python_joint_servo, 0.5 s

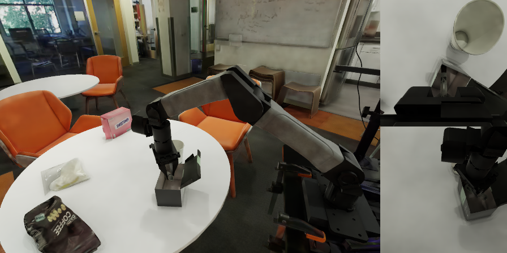R joints -1 149 124 -62 7 48, 480 4 95, 6 -12 -99, -76 -65 4, 15. Camera 224 456 573, 31 -82 -49, -94 -35 -3
arm.servo_j([-0.015, 2.600, 2.171, -1.079, 0.125, 0.839])
arm.gripper.move(0.015)

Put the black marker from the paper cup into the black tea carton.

arm.servo_j([-0.007, 2.664, 2.173, -1.058, 0.136, 0.829])
arm.gripper.move(0.009)
